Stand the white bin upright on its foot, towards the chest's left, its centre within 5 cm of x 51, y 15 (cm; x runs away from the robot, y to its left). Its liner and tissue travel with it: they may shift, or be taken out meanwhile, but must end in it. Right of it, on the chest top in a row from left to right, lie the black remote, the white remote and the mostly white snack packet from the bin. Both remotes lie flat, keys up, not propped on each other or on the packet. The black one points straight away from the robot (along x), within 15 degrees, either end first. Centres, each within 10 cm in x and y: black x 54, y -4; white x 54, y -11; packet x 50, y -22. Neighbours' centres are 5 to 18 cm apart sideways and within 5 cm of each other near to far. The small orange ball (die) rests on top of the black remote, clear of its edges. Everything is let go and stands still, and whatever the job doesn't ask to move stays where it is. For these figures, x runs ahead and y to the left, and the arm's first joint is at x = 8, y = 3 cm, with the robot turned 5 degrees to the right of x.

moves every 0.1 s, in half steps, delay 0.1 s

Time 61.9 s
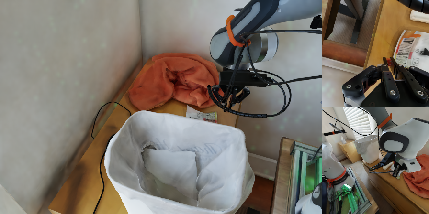C544 R552665414498597477401500511014e587520349

R390458379485506503490
R391462378486506504490
R390466375485508506490
R390468372485508506490
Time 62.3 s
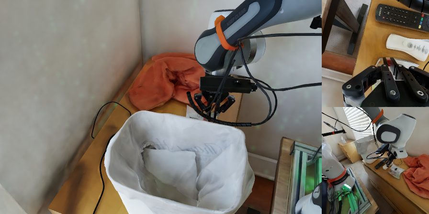C544 R535660396498596471401501511014e588517343

R392470371485508506490
R404502382486508504490
R417534394488508505490
R448568429491506504490
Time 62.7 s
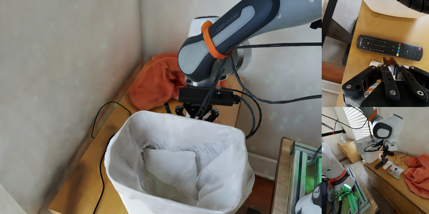C544 R519659375496593464401501513014e585518340

R471594466496506503490
R488590493
R492576507
R491552509
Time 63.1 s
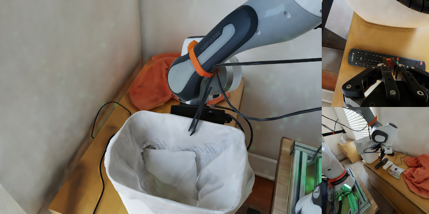C544 R519670372496593463401502515014e579520341

R484530509
R479516509
R479510509502502505490
R479508509
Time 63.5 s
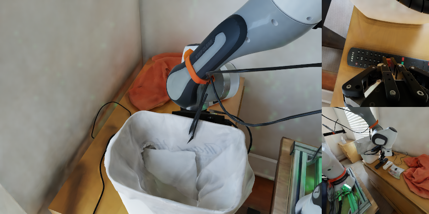C544 R519672372497593463401502515014e576521342

R480510507
R485510508500500504514
R492508507499500502513
R496506507499500502513
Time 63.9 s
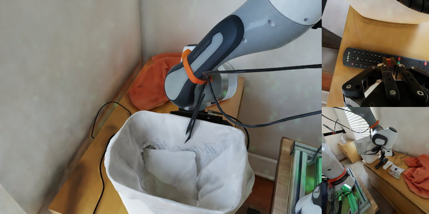C544 R517673372495593463401500515022e575522342

R500502504
hold
hold
R501496498
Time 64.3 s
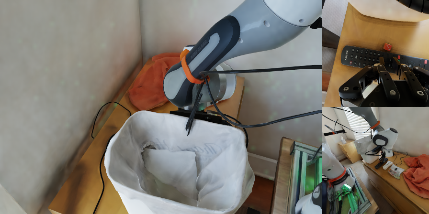C544 R516674373494593463401500516027e574522343

R501496498
hold
hold
hold
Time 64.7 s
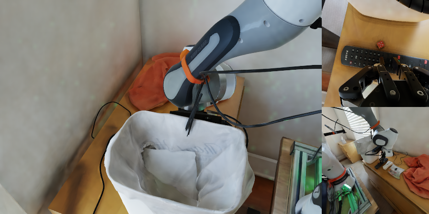C544 R516674373494593463401500515027e575522343

R501474503
R502454508
R506412519
R514376525
R521348536
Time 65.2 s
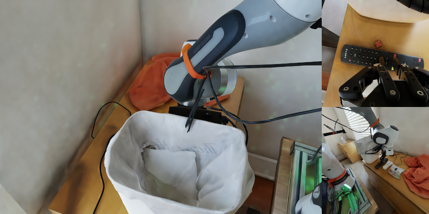C544 R515666375493593464401498514027e580520342

R526336541
R525378529
R525428513498502495500
R522474501498502492500
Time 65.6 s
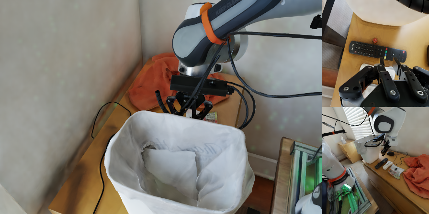C544 R515646381490593463401495515027e591516338

R522498494499500490500
R521506495499500488500
R519506494499500488500
R514504496499500493500
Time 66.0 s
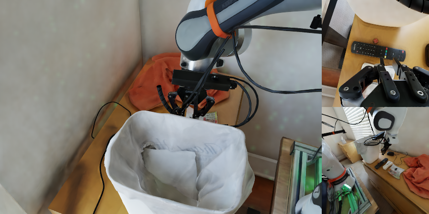C544 R517645381493593463401498515027e593515338

R508502498
R503502499
hold
hold
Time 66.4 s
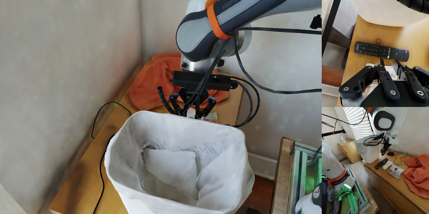C544 R518646381494593463401500515027e593515338

hold
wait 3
R499516486496506500500
R498532470492512502500
R497562439484524505507
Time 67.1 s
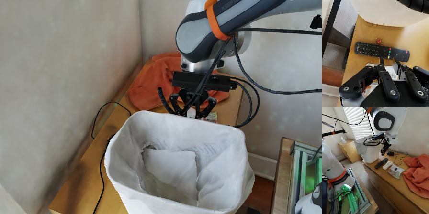C544 R519647379495592462401501516027e592516338

R490588417477532508507
R491604416480532507506
R493612424485526508500
R493608442492516507500
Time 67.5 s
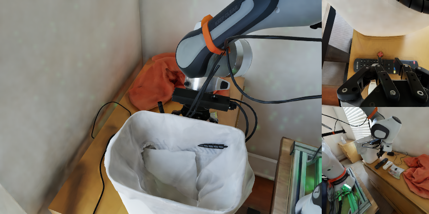C544 R518659367486587452405502532035e587517339

R492602457497510505500
R490572476502506505500
R491544491503504504500
R491520500504502505500
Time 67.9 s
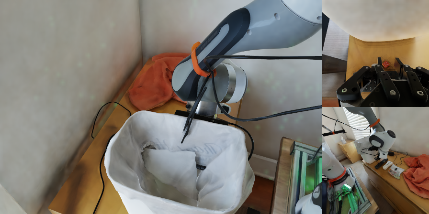C544 R518672360485585450406504535035e579520341

R488506505503502506500
R487500507503502506500
R487500507503502506500
R491500504503502506500
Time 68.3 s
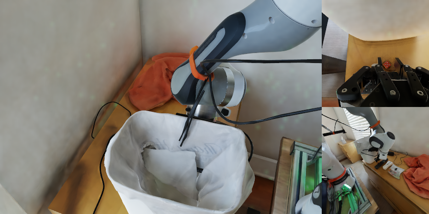C544 R518672361483586451407502536035e577521342

R494500503
hold
hold
R504500500
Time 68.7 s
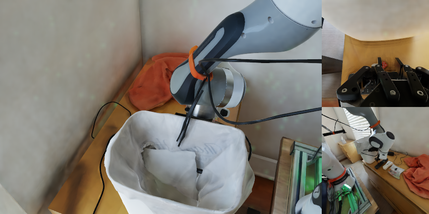C544 R516672361481586452407500536035e577521342

R505500498
R504500497
R504500497
hold
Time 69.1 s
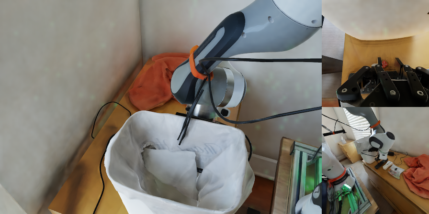C544 R517672361481586452407500536035e577521342

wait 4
R499510497
R499524497
R499534497
R503542499
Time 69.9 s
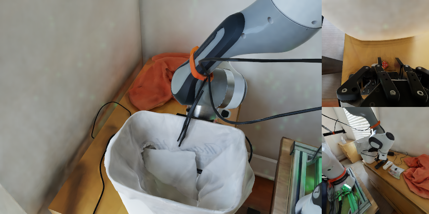C544 R517674360480586452407499537035e576521342

R502542501
R501538503
R497530505
R493524508
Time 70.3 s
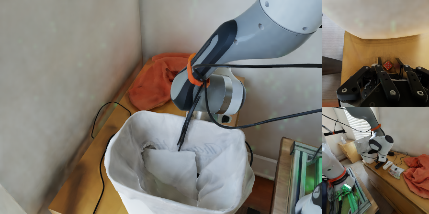C544 R518678360481586452407500536035e574523343

R491518509
R491514509
R491512509498498499465
R491510509498498499465
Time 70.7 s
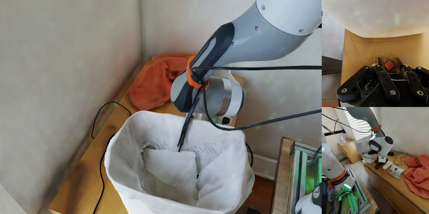C544 R519679360481586452407500536026e573523343

R489510508498498499469
R489510508498498499480
R493510505498498499482
R496512503499498497482
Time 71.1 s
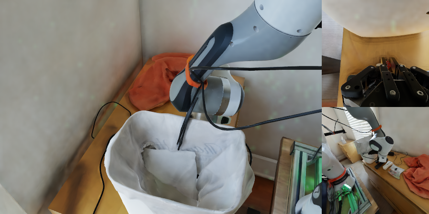C544 R517679361481586452407499536018e572523344

R500512500499500497482
R503512499
R504486502
R505462503
R505444516
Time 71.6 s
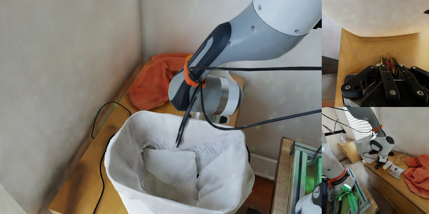C544 R517679361481586452407499536018e572523344

R504426530
R506432523
R507446513
R511462501
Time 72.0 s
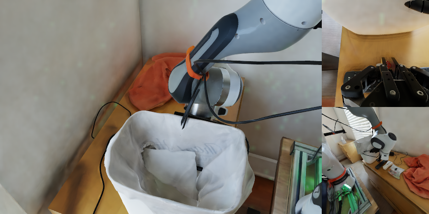C544 R516673366481586453406499535018e576522343

R513474493
R512478491
R511480492
R508484493
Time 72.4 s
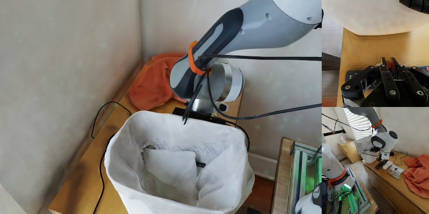C544 R516671366482586452407500536018e578521343

R507490492
R504496493
R503502495
R501504498
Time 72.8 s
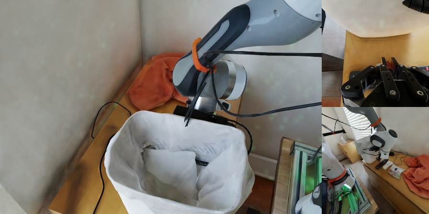C544 R517669364482586452407500536018e580520342

R499504502
R498504504
R497504505
R497504505
R498504504
R498504504
R498504504
R498504504
R498504504
R498504504
R498504504
R499504502
R497504501
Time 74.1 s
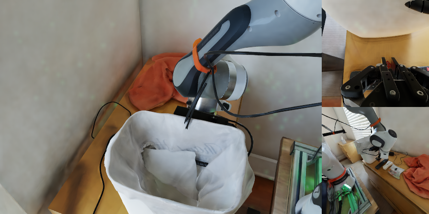C544 R518669365482586452407500536018e580520342

hold
hold
hold
hold
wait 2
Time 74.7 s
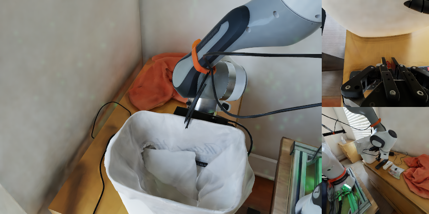C544 R517670365482586452407501536018e579520342

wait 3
R500500504
R497502510
R497502514
R498504517
R500504521
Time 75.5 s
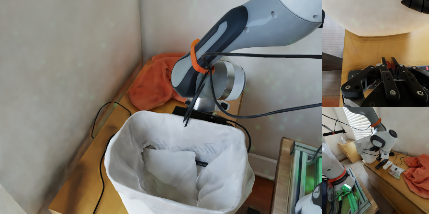C544 R516670366482586452407500536018e578521342

R502504522
R503504524
R503502524
R502502522
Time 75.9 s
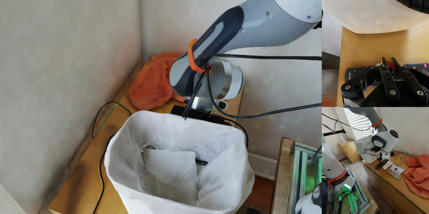C544 R516671368482586453407500537018e577521343

R503504520
R504506518
R506506515
R505508512
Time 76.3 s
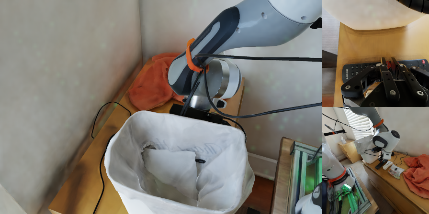C544 R515672370482587454407500537018e575522344

R504510509
R505508507
R504506505
R504508505
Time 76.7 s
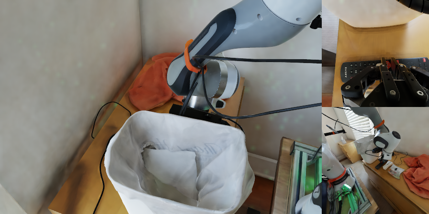C544 R515673371482587453407500536018e574523345

R500500500500500500490
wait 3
R500496500497500501490
R500494500
R503492506
R506490510
R508490511
R511492513
R513492514
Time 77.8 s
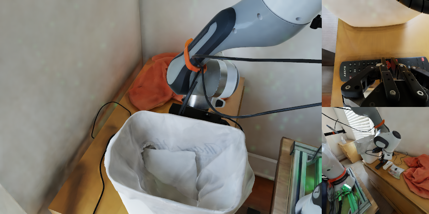C544 R515673372482587454407500536018e574523345

R512494511
R511496508
R511498506495498502490
R512500504495498502490
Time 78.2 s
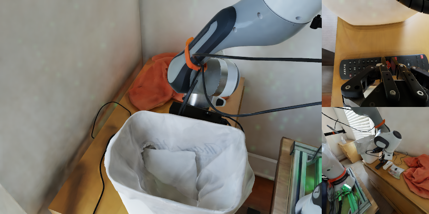C544 R515673373481587454407500537018e574523345

R510500503495498502490
R508498502495498502490
R508500502
R508502502
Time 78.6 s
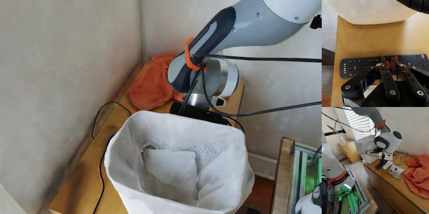C544 R516673373482587454407499536018e574523346

R508502502
R508504502
R508504502
R508506502
R508506502
R508506502
R508506502
R508506502
R508506502
R506506501
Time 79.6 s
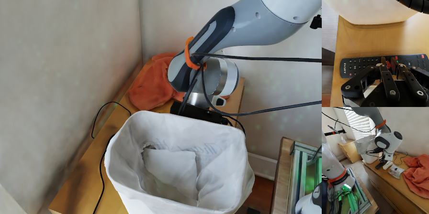C544 R516673374481586452407499536018e574523346

R500500500
hold
hold
hold
R500500500500500500514
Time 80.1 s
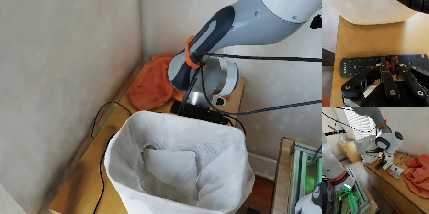C544 R516673374481586452407499536018e573524347

R500500500500500500508
R500498500500500500516
R497496501500500500507
R496490503502500501507
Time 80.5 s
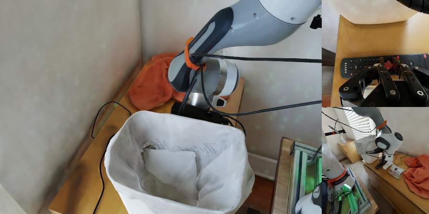C544 R516674374482586452407500536033e573524347

R496486500
R502466505
R504448509
R511406522
